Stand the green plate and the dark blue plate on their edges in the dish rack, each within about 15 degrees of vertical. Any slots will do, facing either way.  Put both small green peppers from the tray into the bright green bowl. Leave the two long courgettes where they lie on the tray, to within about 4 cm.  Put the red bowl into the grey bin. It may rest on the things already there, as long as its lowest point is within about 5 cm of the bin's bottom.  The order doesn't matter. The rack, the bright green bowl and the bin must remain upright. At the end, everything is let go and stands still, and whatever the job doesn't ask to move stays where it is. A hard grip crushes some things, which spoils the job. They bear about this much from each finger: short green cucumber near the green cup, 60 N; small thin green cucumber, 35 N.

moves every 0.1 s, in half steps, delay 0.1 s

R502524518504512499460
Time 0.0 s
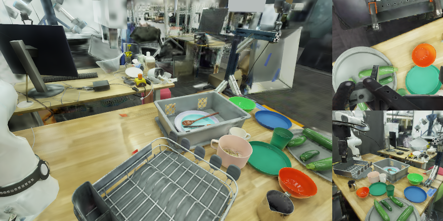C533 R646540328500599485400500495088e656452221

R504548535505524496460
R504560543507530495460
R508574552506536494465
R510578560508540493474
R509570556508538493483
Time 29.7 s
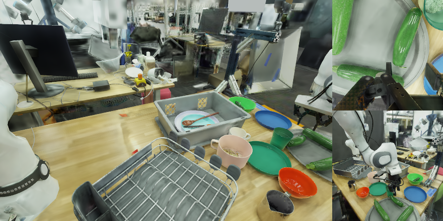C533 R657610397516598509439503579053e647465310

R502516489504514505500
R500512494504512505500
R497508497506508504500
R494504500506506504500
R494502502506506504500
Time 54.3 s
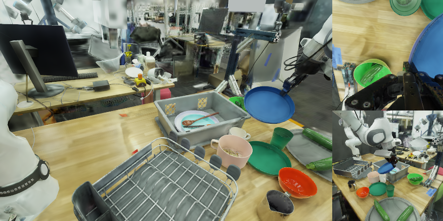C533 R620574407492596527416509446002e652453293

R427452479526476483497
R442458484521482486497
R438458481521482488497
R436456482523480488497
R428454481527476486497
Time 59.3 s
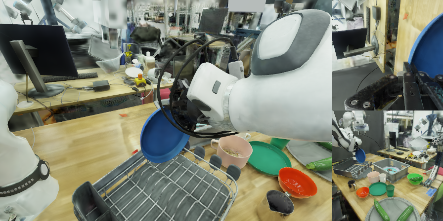C533 R497557350444543571523590464002e621457290

R415518498516480498497
R427520504515482499497
R435520508515482501497
R442518510515486501497
R446514510513488502497
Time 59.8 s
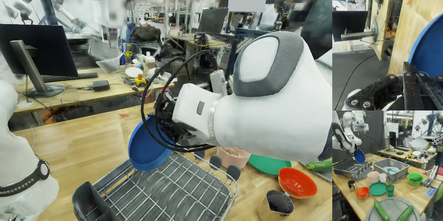C533 R488563346436540566529592472002e616463296

R448510510513490502497
R450506509513490502497
R453504510513490502497
R455504510513490502497
R455504511511492502497
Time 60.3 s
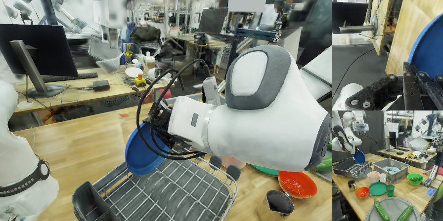C533 R485566344434539564531592476002e614465298

R460500514511494502497
R463496515510496503497
R467492516510496503497
R467490516510496503497
R469490515510496503497
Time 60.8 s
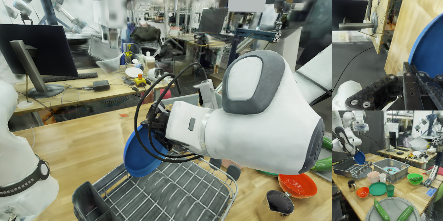C533 R483568344433539563532592478002e612467300

R469490515508496504497
R472494512508498504497
R482498509
R491502503
hold
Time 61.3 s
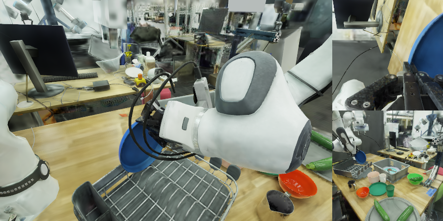C533 R479567346431535564531593482002e611469300

hold
R503496501
R504496501
R504496499
R504496499
R504496499
R501498496503498501497
R495500491505494502497
R492504488507492502497
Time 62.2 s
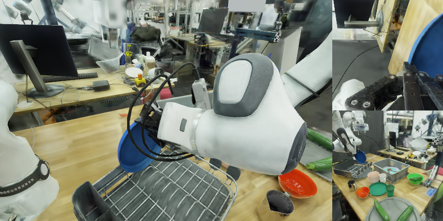C533 R479567346431534563531594484002e610470301

R491508486506494504497
R493516487503496503497
R493522487501496504497
R497524491
R500524494
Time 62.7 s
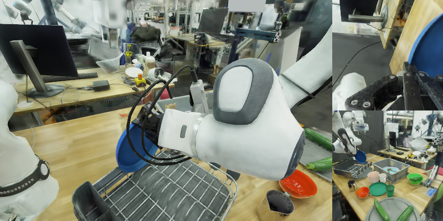C533 R477568344428531562532594490002e610471302

R501526496
R501522496
R501524496
R499524496
R499522496e485506495
